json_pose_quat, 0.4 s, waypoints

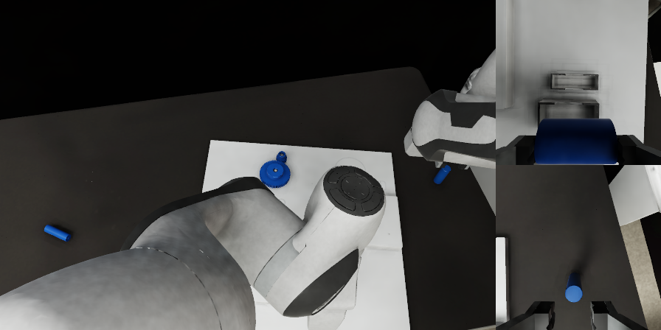R 505 -449 78, 1 -3 -100, -27 -96 2, 27. L 348 -139 70, 0 3 -100, -97 25 1, 57. Camera 143 7 765, 53 -9 -85, -18 -98 0
{"right": {"position": [0.505, -0.449, 0.078], "rotation": [0.013, 0.990, -0.139, 0.006], "gripper": 0.027}, "left": {"position": [0.348, -0.139, 0.070], "rotation": [0.008, -0.614, 0.789, 0.012], "gripper": 0.057}}

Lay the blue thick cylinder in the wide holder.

{"right": {"position": [0.510, -0.451, 0.084], "rotation": [-0.001, 0.991, -0.134, 0.002]}, "left": {"position": [0.356, -0.147, 0.066], "rotation": [0.002, -0.608, 0.794, 0.000], "gripper": 0.016}}
